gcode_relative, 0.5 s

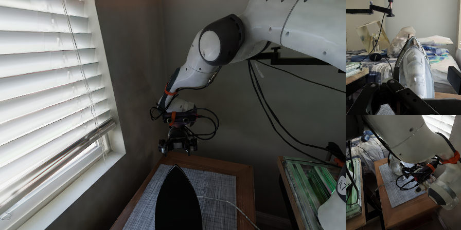R 412 -99 198, -26 95 19, 96 27 -1, 70. Camera 263 318 516, 32 -86 -39, -94 -32 -6

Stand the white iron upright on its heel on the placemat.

G91 G1 X-0.4 Y0.2 Z-0.2 A0.0 B0.0 C0.0 S70.1
